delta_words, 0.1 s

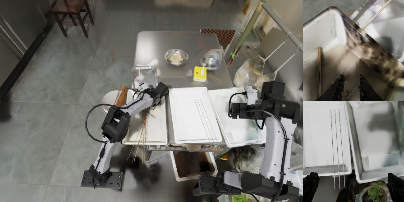R 416 646 362, 2 89 45, 100 0 -5, 94. L -40 852 589, -33 72 62, 78 -17 61, 24. Camera 951, 0 84 55, 100 0 0

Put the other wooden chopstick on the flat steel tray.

R right 0 L left 5 up 10 near 37 tipnear 1 ccw 6 tipleft 1 close 1
